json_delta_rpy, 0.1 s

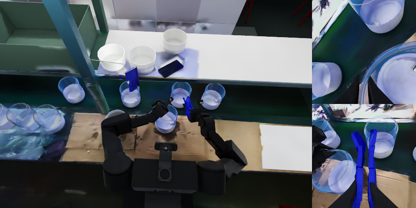R 421 -164 285, 73 39 -56, 33 -92 -21, 15. L 501 21 196, 67 -9 -73, -57 -69 -44, 13. Camera -146 40 1254, 53 2 -85, 5 -100 2

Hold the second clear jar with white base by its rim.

{"right": {"position": {"x": 1.4, "y": 6.6, "z": -1.5}, "rotation": {"roll": -0.2, "pitch": 0.1, "yaw": -0.4}, "grip": 0.00}, "left": {"position": {"x": -0.6, "y": 0.5, "z": -4.0}, "rotation": {"roll": -0.2, "pitch": 0.2, "yaw": -0.1}, "grip": 0.00}}
